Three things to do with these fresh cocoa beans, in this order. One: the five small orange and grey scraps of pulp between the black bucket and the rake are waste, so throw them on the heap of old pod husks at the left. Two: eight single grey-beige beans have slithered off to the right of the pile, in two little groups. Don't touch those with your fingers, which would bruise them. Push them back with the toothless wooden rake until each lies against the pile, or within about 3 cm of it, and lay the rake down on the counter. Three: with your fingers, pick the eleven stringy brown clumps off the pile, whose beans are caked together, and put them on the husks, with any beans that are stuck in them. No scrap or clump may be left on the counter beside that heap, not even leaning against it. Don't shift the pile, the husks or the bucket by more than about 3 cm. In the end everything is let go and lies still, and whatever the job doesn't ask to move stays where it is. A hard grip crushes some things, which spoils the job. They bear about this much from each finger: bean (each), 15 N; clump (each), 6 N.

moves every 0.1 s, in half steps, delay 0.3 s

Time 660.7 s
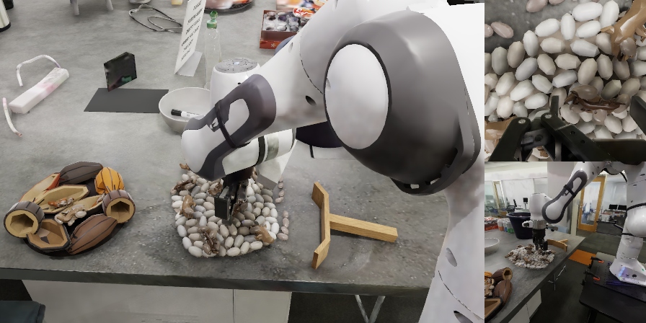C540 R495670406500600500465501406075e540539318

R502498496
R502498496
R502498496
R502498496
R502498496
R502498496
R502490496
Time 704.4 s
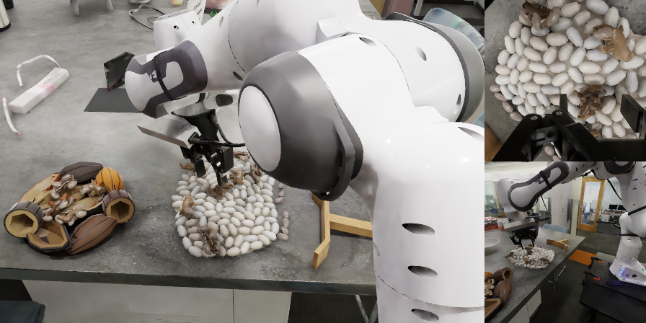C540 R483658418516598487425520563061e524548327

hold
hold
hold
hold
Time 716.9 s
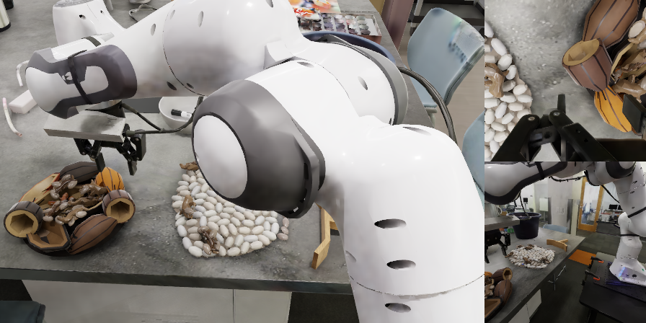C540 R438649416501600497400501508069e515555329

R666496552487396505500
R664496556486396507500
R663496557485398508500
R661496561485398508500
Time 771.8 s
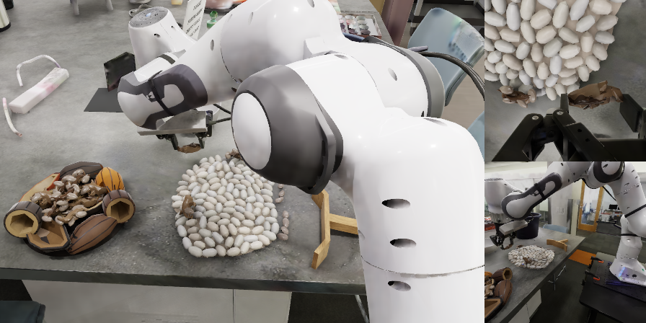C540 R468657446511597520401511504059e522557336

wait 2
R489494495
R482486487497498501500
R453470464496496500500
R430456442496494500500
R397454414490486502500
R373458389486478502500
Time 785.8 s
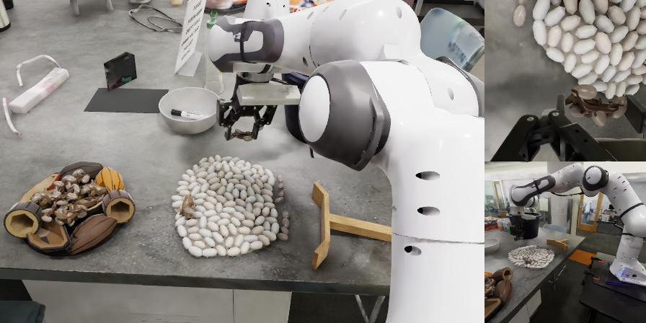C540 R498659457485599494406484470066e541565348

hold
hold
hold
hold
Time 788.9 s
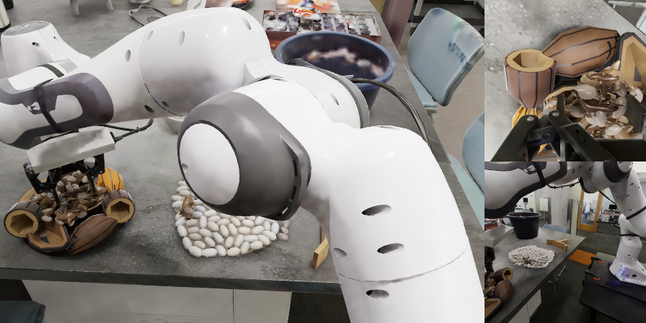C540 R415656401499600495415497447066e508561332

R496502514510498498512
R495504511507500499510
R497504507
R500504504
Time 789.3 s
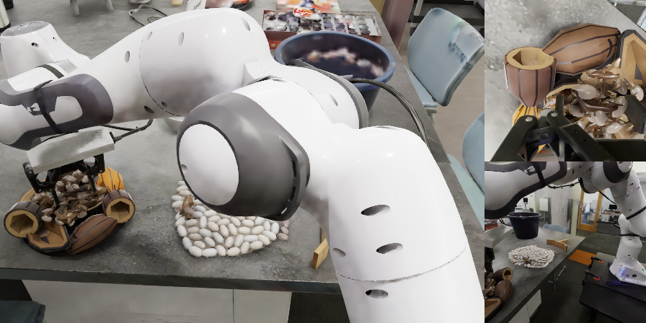C540 R415656402499600497415498447073e508562332

R501502503
R501502503
hold
hold
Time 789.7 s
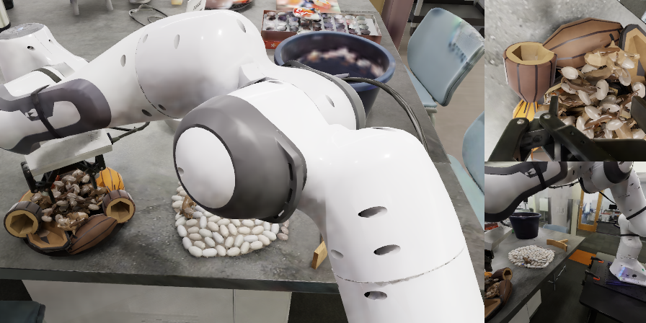C540 R414656403500600499415500447078e507562332

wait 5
R504482500
R507464499
R544454496504490491500
R580448489508482479500
R643458484514468462477
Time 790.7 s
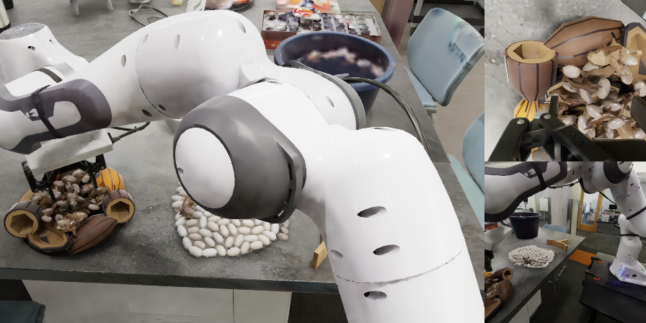C540 R414656404500600500415500448078e508562331

R693470476516460452477
R722482470517456446480
R736486464514454442491
R717492461510458445500
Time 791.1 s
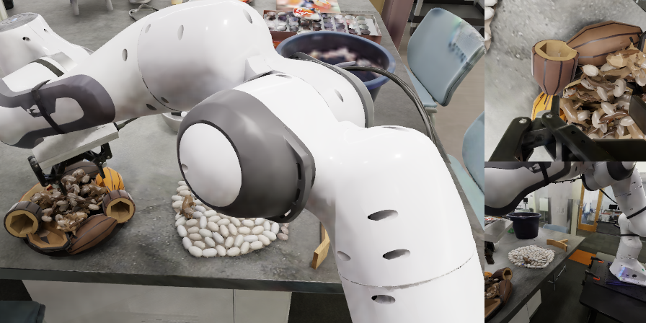C540 R422651406509599506420511441070e510558329

R692496463508462451500
R651518470503474466500
R620538480500482480500
R587544490498488490500
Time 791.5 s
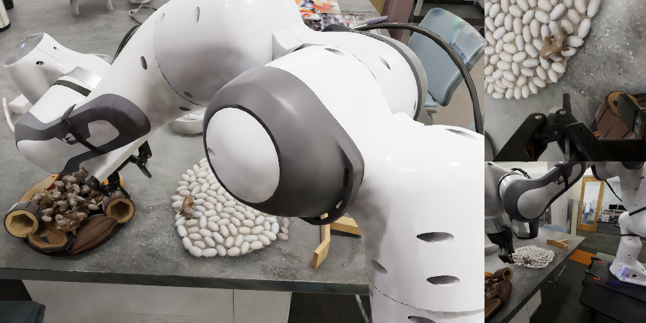C540 R450651405532593519439536430055e516548322

R564544495497492496500
R543524494496494498500
R528508493498494499500
R517498492498494499500
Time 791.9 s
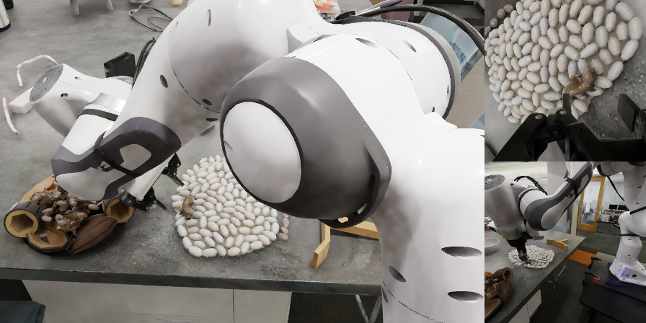C540 R465657404541588523448543426055e519544319

R515496492498494499500
R515496492
R515496492
R515494492
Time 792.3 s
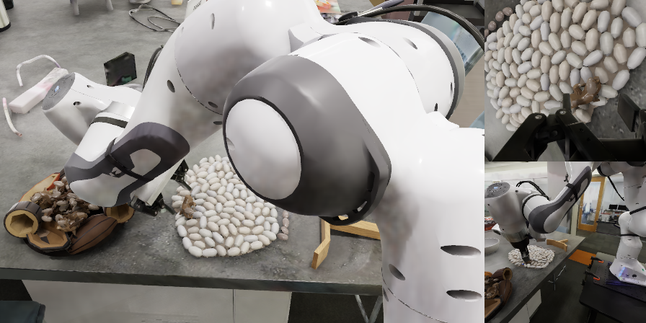C540 R468660405541588523449543426055e520544319

R512492493
R507492494
R503494495
hold
hold
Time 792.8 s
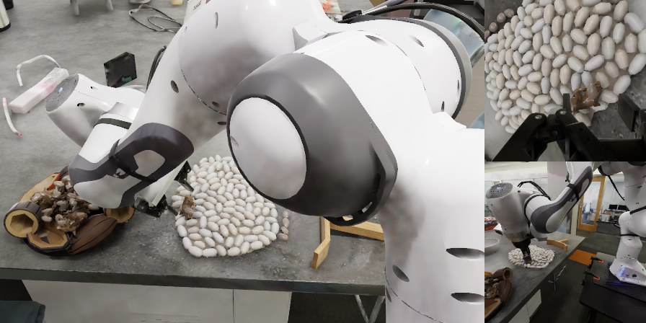C540 R469660404541588523450543425055e521544318

R497504501
R498504504
R498504504
R498504504
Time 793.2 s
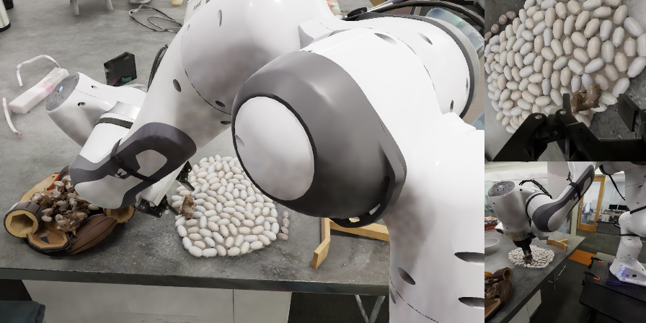C540 R470659403541588523451543424055e522543317

R497504501
R497504501
R497504501
R497504501
R502516505500500500492
R507528508500500500492
R516542512500500500494
R524554516
R525552516
R524546516
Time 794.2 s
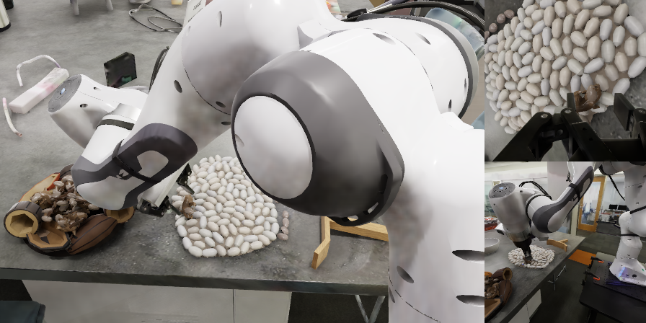C540 R470661404541588523451543424047e521543318

R515530511
R507514508
R502504505504504500500
R502500505504504500500
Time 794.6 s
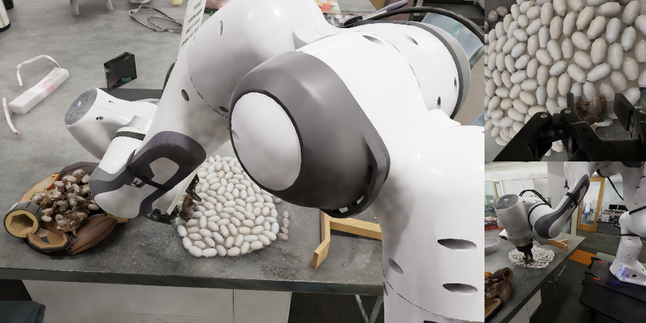C540 R473668405541589522452542423047e521545321

R502500505504504500500
R503500504504504500500
hold
hold
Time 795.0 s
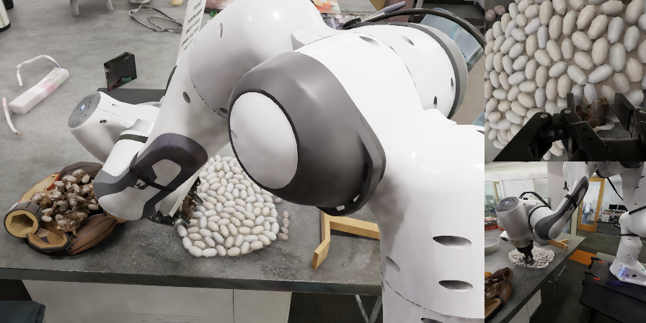C540 R474669406540589523451542423047e521546322

hold
hold
hold
hold
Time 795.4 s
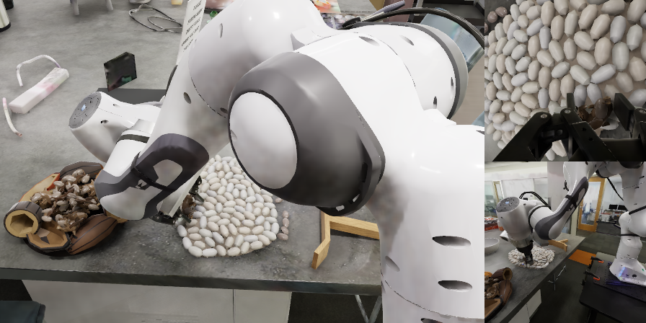C540 R474669406541588523450543425047e521546322

hold
hold
R500500500500500500489
R500498500500500500489
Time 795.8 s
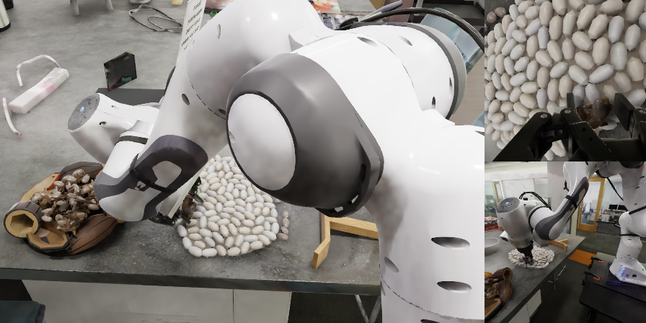C540 R474669406541588523450543425047e521546322

R498498499500500500491
R500500500
hold
hold
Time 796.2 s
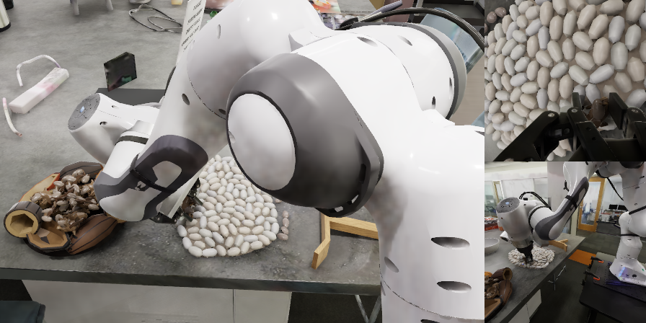C540 R474669406541588523450543425036e521546322

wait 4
R498490499
R496482498
R491460496
R486436491
R484420488
R486414482
R490430480
R493446481492500498500
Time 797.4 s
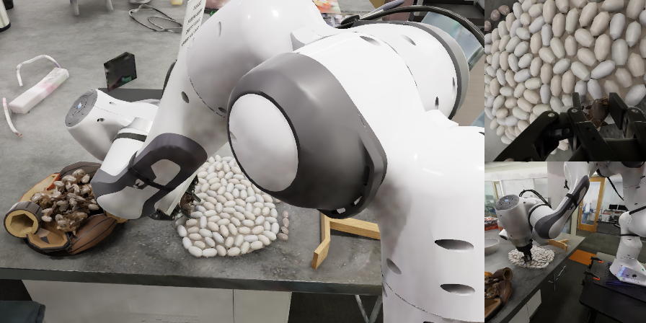C540 R473666407540588525450544425036e521545321

R497468483492500498500
R501480485490498498500
R501488485490498498500
R500488487490498498500
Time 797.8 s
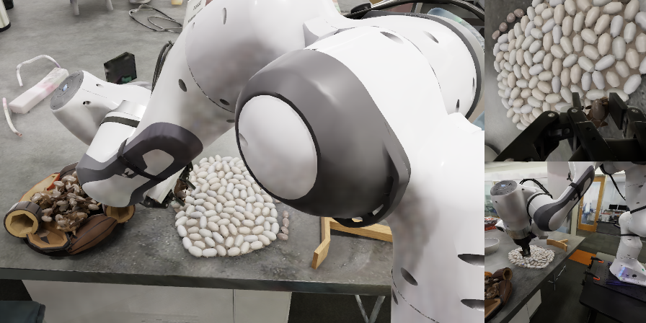C540 R471657406540587527450546427036e522542317

R500488487492500498500
R500488487492500498500
R498490490494500499500
R499490493
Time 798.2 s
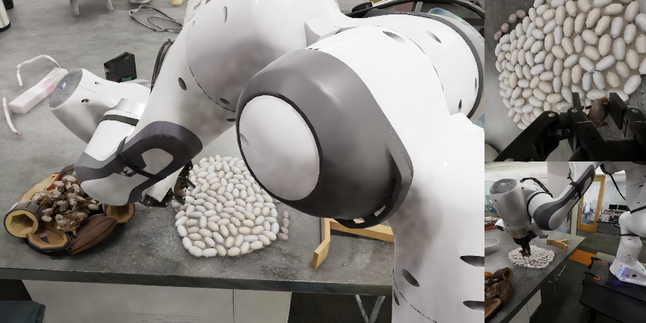C540 R471657406541587526450546426036e522542317

R501494498
hold
hold
hold
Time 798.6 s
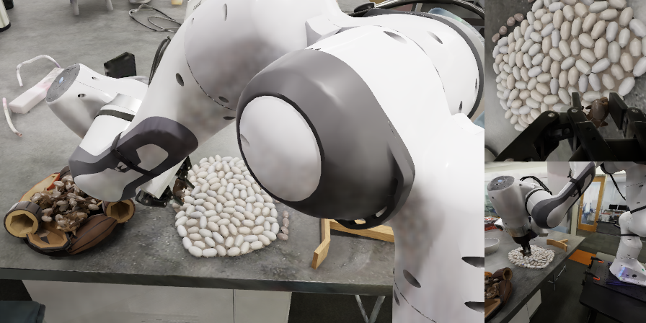C540 R470655404541588524450544425036e522542316

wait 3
R494492504497498501500
R485482504495494502500
R452462513488486506500
R423448519485478508500
R390452527473456516500
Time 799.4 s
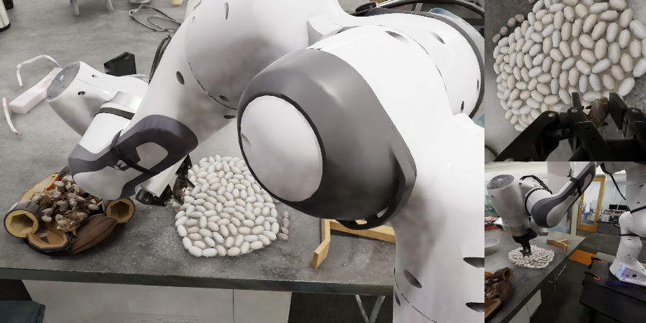C540 R470655404541588523451543424036e523542316

R368466535461436521500
R351490544456422528500
R340510553455416530500
R346522553461420530500
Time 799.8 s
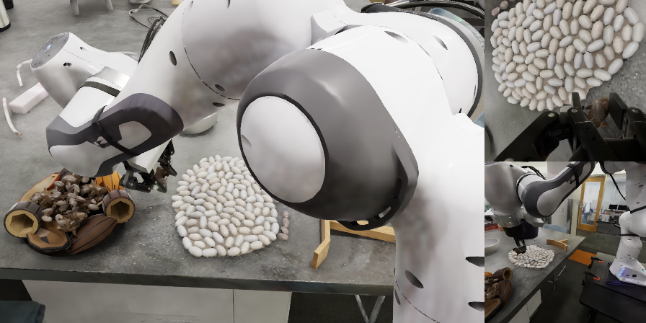C540 R460646405533592521461533414036e522542317

R354528552468426531500
R382536544476440526500
R408540536482452525500
R434554526488470516500
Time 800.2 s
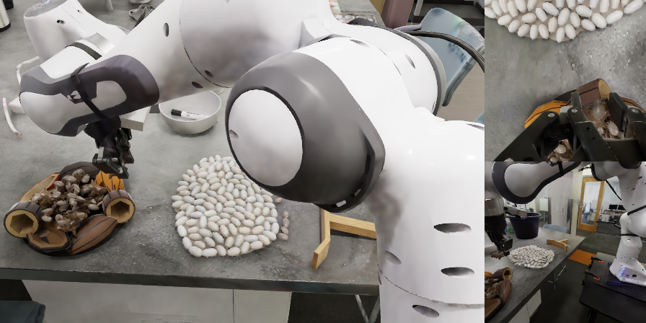C540 R439643410512599510498511401036e519549325

R450562521493484510500
R465562517497494505500
R472558513
R478542514
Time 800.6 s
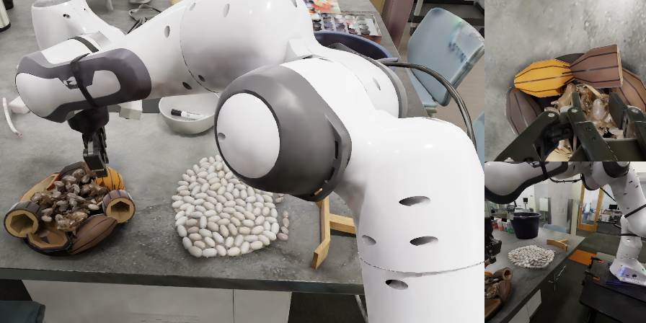C540 R428648414501600503521503402036e517557334

R481528513
R483518512
R483514512
R486514511504498502508
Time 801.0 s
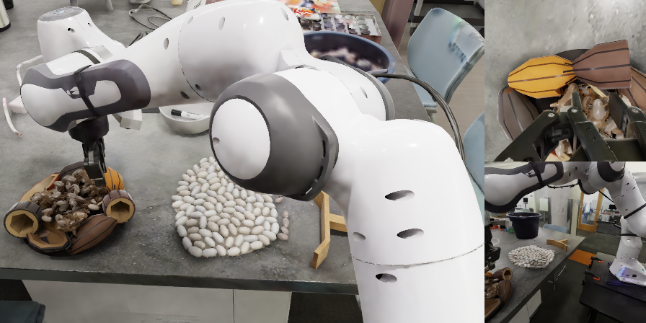C540 R426654414499600500522501402036e515561336

R489514510504498502508
R493512510503500499506
R498508508
R501504507
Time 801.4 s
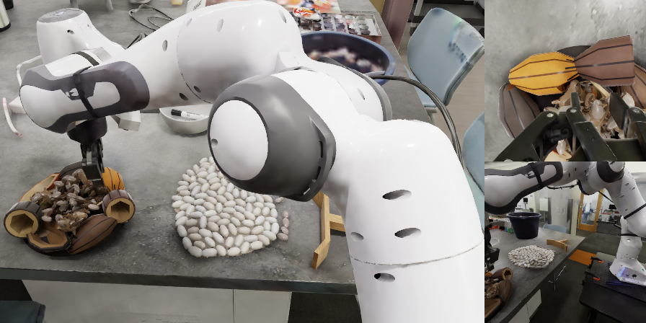C540 R424654414498600501522501403041e515562337

R503500504
R504498502
R504498500
R504498497
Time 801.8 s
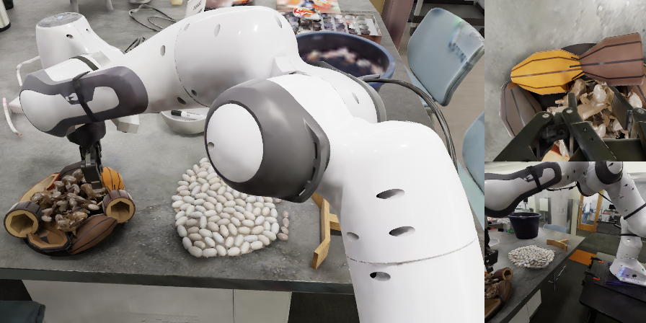C540 R423656415498600502523502403044e514564338

R504498497
R504498497
R504498497
R504498497
R504498497
R504498497
R504498497
R504498497
R504498497
